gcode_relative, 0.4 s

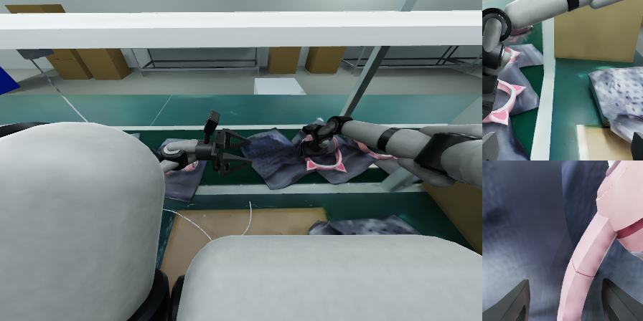R 591 -250 33, 34 9 -94, 18 -98 -4, 44. L 373 45 265, 0 -100 -5, -100 0 2, 79. Base. Camera 65 62 552, 69 0 -72, 0 -100 0

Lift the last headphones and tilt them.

T1 G91 G1 X1.0 Y-0.6 Z0.5 A0.0 B0.0 C0.0 S0.0
T2 G91 G1 X0.0 Y0.0 Z0.0 A0.0 B0.0 C0.0 S80.0
